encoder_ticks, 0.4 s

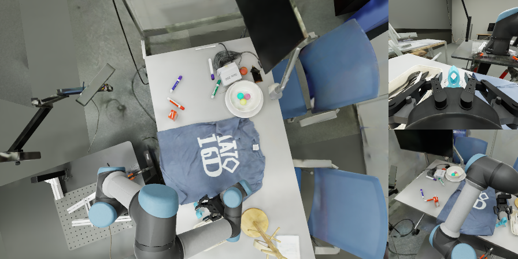R joints -205 -48 91 -69 -130 163, 392 -212 96, -90 -28 -34, -30 95 0, 60. Camera 492 162 1084, 2 6 -100, 94 -35 0
-289,1506,3082,1261,573,3897,60

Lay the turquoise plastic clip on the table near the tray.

-289,1506,3082,1261,573,3897,17
